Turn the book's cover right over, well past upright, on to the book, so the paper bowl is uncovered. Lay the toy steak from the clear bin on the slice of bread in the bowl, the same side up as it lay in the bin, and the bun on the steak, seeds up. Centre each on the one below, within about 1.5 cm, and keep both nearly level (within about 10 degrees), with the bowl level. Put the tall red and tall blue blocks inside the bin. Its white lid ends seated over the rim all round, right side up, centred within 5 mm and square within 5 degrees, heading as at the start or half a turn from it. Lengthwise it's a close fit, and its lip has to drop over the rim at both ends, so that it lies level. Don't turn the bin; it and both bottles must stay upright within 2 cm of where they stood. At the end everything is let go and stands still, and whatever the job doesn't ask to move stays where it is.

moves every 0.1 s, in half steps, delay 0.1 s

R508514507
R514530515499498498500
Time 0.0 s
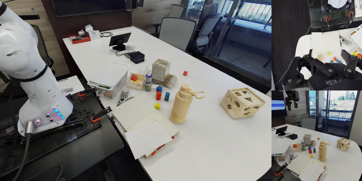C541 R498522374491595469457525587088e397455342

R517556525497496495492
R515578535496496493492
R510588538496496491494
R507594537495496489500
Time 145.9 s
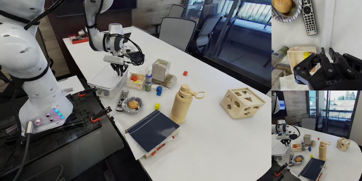C541 R471638449500600499406500535022e449479387

R495506494506498499490
R496506497508498498490
R496504504508498498490
R496502506506498499490
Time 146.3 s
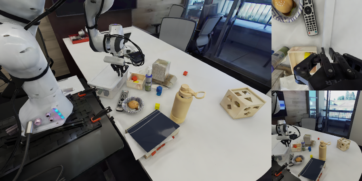C541 R471638448500600500406500534022e449480387

R495502507
R495502507503500501490
R495504507500500500490
R496504506
R496504506
R498502505
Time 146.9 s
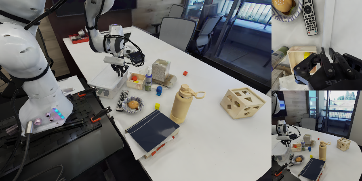C541 R471639448500600500406500534022e449480388

R497502504498500501514
R499500503498500501510
R498500501500500500510
hold
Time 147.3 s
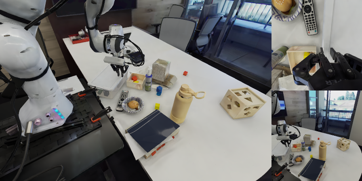C541 R471639449500600500406500533030e449480388

hold
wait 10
R496486493
R492474488
R492440488
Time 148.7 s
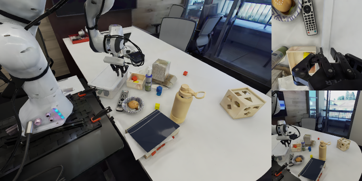C541 R470639449500600500406500533032e449480388

R493408490
R497370490500498500515
R502348481497496499515
R504340478496494497526
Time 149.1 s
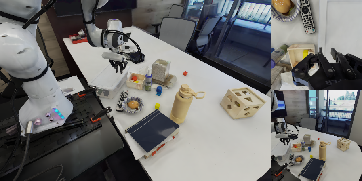C541 R469630450499600502407498536038e445474383

R504342473496494497516
R504374478496494497513
R508406485496494497507
R508444485496494497500
